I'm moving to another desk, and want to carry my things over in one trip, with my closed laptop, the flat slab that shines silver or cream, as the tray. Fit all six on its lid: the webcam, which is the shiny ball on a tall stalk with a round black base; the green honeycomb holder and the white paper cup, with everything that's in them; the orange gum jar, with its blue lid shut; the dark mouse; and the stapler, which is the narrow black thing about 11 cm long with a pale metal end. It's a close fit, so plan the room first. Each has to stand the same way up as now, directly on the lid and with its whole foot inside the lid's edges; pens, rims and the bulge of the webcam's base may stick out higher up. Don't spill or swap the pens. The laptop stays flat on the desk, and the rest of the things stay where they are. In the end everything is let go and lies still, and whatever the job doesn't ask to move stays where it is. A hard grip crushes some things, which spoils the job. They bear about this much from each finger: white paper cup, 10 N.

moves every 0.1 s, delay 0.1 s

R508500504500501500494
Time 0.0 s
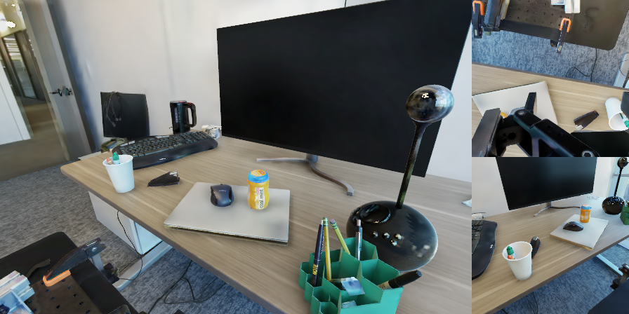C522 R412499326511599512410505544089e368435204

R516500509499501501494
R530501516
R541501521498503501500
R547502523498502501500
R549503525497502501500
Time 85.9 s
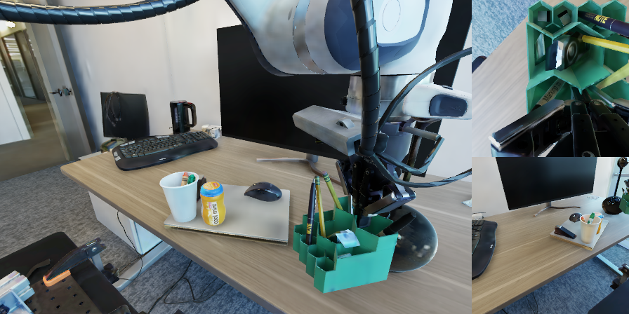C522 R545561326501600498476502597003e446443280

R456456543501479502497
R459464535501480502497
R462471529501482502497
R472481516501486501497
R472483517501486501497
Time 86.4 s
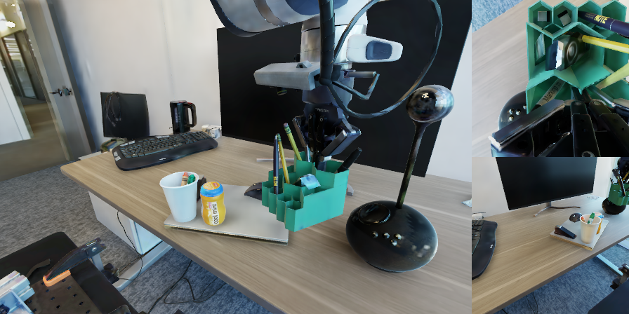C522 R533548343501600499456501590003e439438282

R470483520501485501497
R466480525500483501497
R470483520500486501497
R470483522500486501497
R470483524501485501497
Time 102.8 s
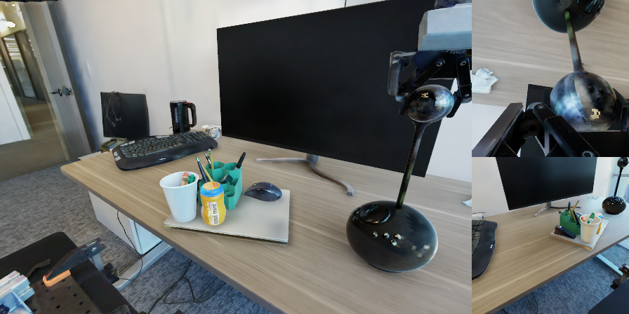C522 R577525345518590540409501541062e457449272

R500497498500501500460
R501498499
R501498501
R501497502
R501497502
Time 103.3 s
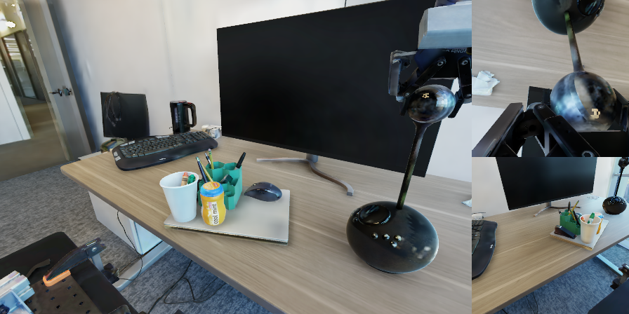C522 R577525344518590539409501541062e456448271

R498490500
R495482499
R495468499
R495455498
R499454500
R502459502
R504472503
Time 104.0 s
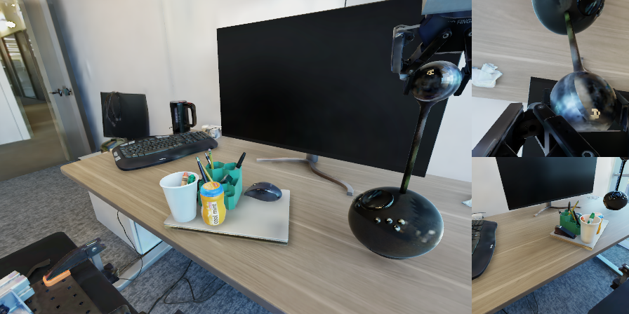C522 R576515343520590540409501542062e453445271

R506485503
R506494502
R505498502
R505498502
R506498502
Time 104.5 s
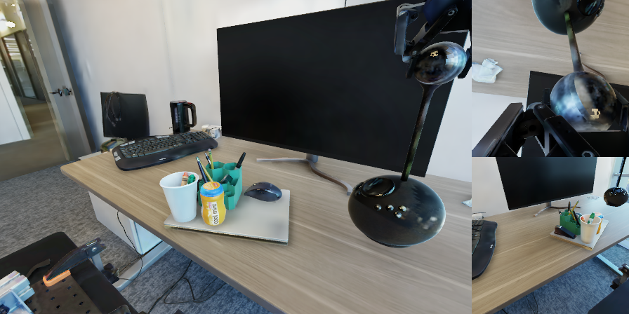C522 R575510343519590540409500542062e453445270

R507497502
R508495502
R508493502
R506493502
R503494501
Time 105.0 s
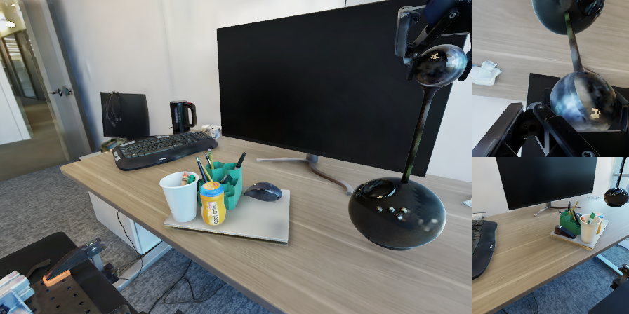C522 R577510344518590539409500541062e454446271

R501497500
hold
hold
R498501500
R498501500
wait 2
R492499502
R485498505
R471495510
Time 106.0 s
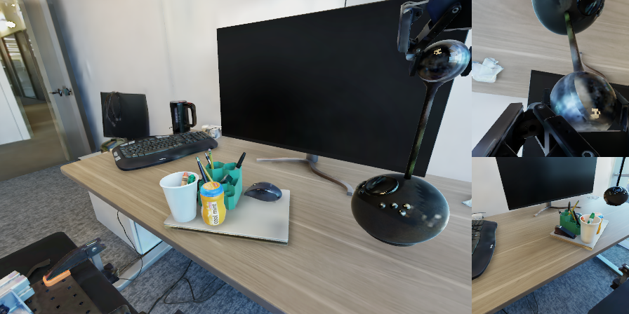C522 R577509345518590539409500541062e454446271

R459492513
R462491511
R457490510
R454490509
R449492510
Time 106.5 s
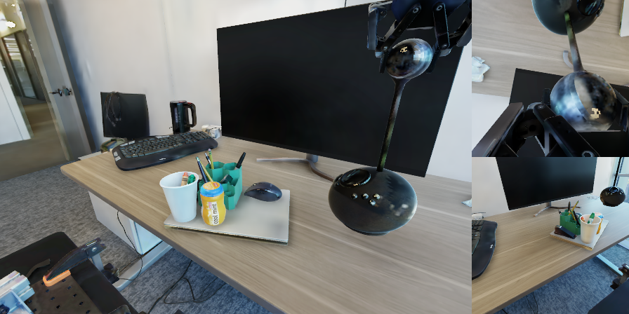C522 R566507351517590539409499541062e448440272

R457493506
R455494507
R454495507
R451495509
R458495506
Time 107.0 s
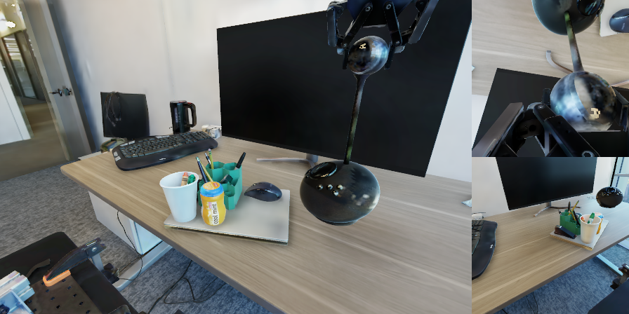C522 R552506357516591539409499541062e439433271

R456495507
R455495507
R451496509
R459496507
R457496508
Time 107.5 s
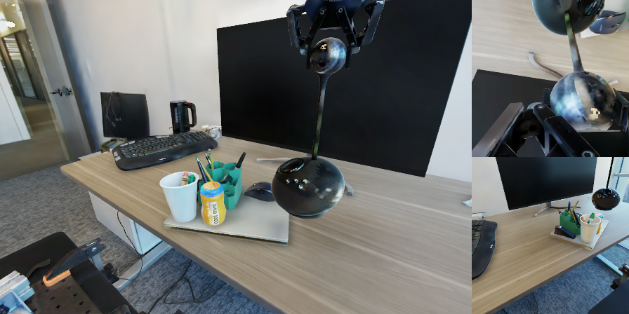C522 R537506363516591539409499541062e430427270

R457496508
R455496509
R453496510
R453495510
R467504508
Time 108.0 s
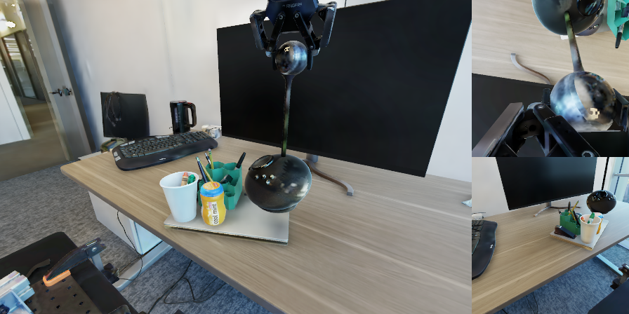C522 R522506369516591539409499541062e424424268

R481513505501501497490
R493520501501501497490
R499522498501500497490
R501520499501500497490
R502515500501500497490
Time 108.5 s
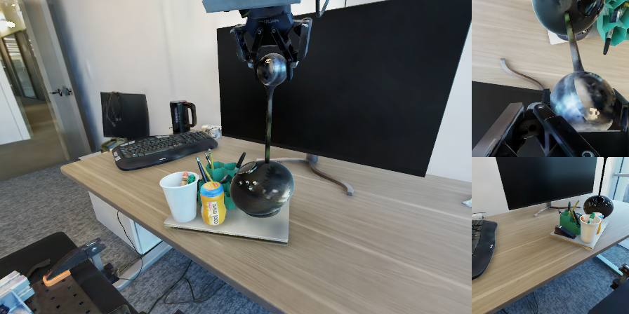C522 R517513370516591538409499541062e421423268

R501511500501500497490
R499508500502499497490
R498506499502499497490
R497506498502499497490
R497506498502499497490
